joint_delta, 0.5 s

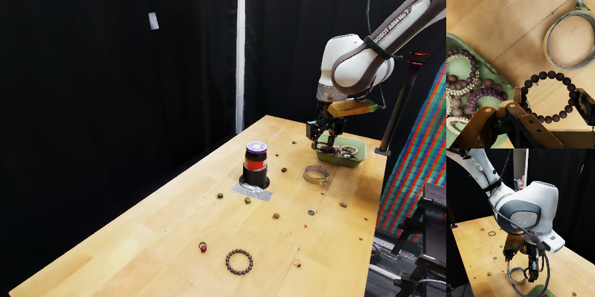R joints -5 17 -5 -128 3 144 22, 528 -103 93, -3 -1 -100, 59 81 -3, 63. Camera 357 658 484, 55 -67 -50, -78 -63 -1

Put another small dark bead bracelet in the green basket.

R439514490529525503403460
